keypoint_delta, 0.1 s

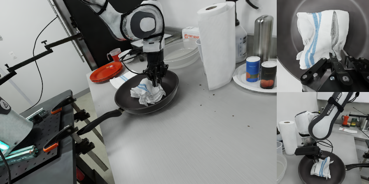R -41 382 629, -22 96 -15, 81 27 53, 17. Camera 429, -18 52 84, 94 34 0

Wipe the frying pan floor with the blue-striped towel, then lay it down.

R486497538514506512487497494
